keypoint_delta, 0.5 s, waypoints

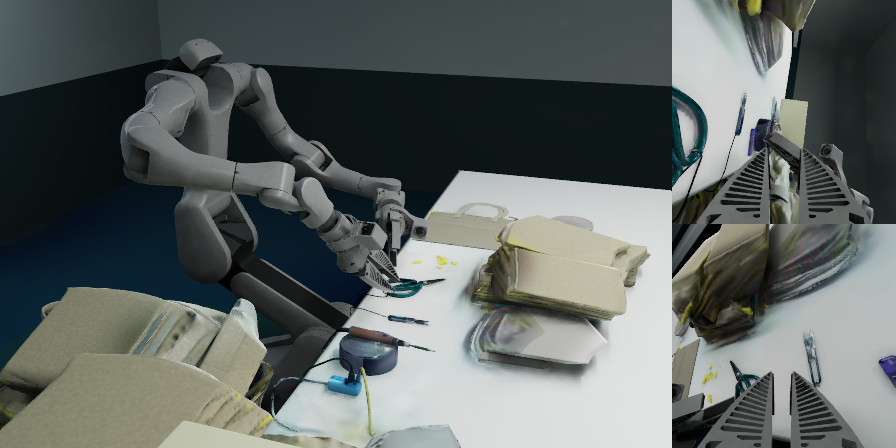R 129 720 1570, 60 74 30, -33 58 -74, 22. L 143 691 1673, -4 8 -100, 12 -99 -8, 40. Camera 808, 0 34 94, 100 0 0

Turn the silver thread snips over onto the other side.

R501500534463555438461519406 L500500500500504501501495500
